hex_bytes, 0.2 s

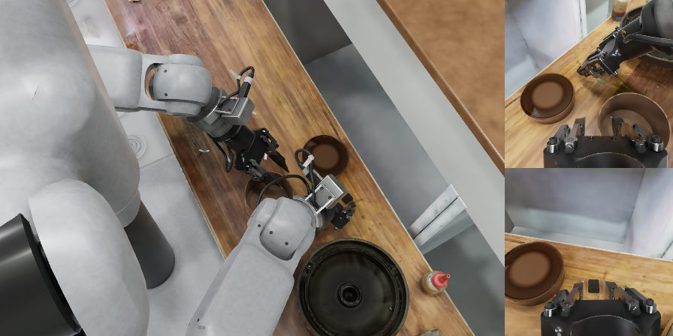R 194 983 333, 51 75 42, 64 0 -77, 30. L 59 943 363, 59 77 -25, -40 1 -92, 36. Camera 995, 0 93 38, 100 0 0

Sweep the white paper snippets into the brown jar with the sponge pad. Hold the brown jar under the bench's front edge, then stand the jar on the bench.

7F47FF7E3800800800AB6800800800800800800986
